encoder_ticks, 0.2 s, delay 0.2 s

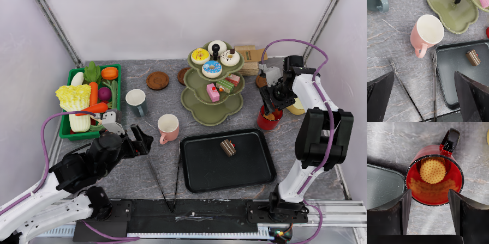R joints -7 103 81 -51 -11 -30, 370 -328 111, 31 17 -93, 44 -90 -2, 52. L joints -53 35 39 -36 -30 -43, 191 160 214, 84 -29 -46, -9 -91 40, 84. Camera -167 -26 940, 50 5 -86, 2 -100 -5
1971,3215,2964,1472,1926,1703,52,1450,2450,2488,1644,1709,1555,84

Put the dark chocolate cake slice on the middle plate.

1952,3169,3010,1409,1946,1762,51,1379,2572,2451,1841,1704,1628,84
